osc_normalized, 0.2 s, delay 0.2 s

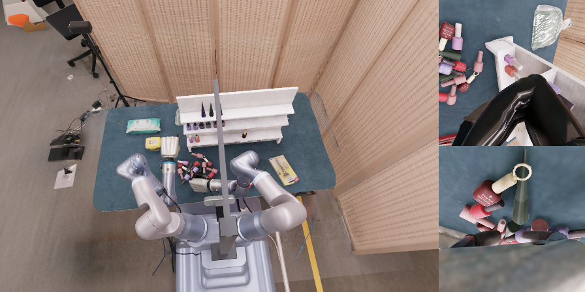R 299 108 52, 58 -8 -81, -22 95 -24, 27, tips -12 93 116, -30 118 141, -36 77 107, -45 70 82, -59 66 70. L 417 204 248, 55 -31 -77, 82 3 57, 18, tips -1 92 112, 17 113 143, 21 79 91, 37 76 80, 50 77 62. Camera -143 14 1289, 46 -1 -89, -4 -100 0

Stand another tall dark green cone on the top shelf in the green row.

[-0.005, 0.000, -0.058, -0.007, -0.012, 0.007, 0.31, 0.000, 0.000, 0.000, 0.000, 0.000, 0.000, 0.000, 0.000, 0.000, 0.000, 0.000, 0.000, 0.000, 0.000, 0.000, 0.000, 0.000, 0.000, 0.000, 0.000, 0.000, 0.50, 0.000, 0.000, 0.000, 0.000, 0.006, 0.003, 0.000, 0.000, 0.000, 0.000, 0.000, 0.000, 0.000, 0.000, 0.000]
